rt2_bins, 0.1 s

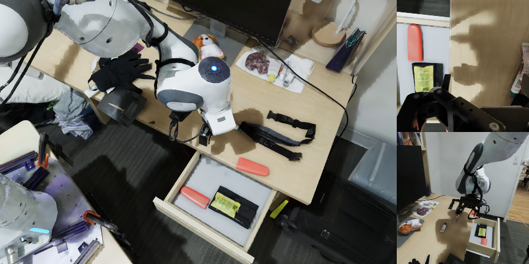R 559 -140 82, 7 4 -100, 92 38 8, 87. Camera 231 -433 931, 30 34 -89, 74 -67 0

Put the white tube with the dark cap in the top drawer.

0 134 138 129 128 129 129 1
